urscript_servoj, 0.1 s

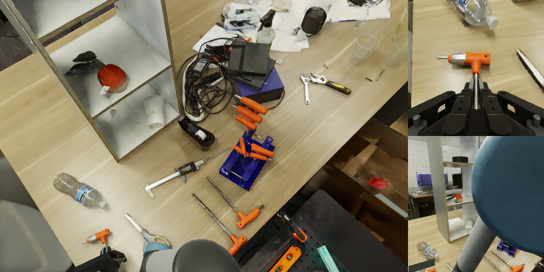R joints -141 -44 110 -185 -125 44, 510 402 34, 66 -20 -72, -26 -97 3, 5. Camera 214 228 1048, 36 -28 -89, -64 -76 -2
servoj([-2.4633, -0.7628, 1.9234, -3.2282, -2.1805, 0.7713])
rq_move(240)

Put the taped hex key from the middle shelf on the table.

servoj([-2.4567, -0.7510, 1.9204, -3.2321, -2.1870, 0.7794])
rq_move(255)
